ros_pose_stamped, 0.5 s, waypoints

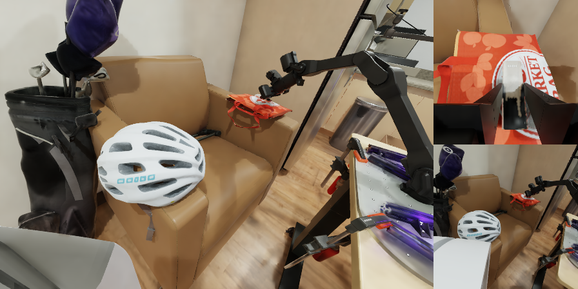R 594 -233 70, 66 -17 -73, -19 -98 5, 26. Camera 249 591 343, 47 -66 -58, -74 -65 14
pose: {position: {x: 0.5942, y: -0.2332, z: 0.0703}, orientation: {x: 0.927, y: -0.080, z: 0.361, w: 0.060}}
gripper: {position: 0.0255}

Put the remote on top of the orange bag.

pose: {position: {x: 0.5942, y: -0.2302, z: 0.0612}, orientation: {x: 0.929, y: -0.078, z: 0.356, w: 0.060}}
gripper: {position: 0.0156}
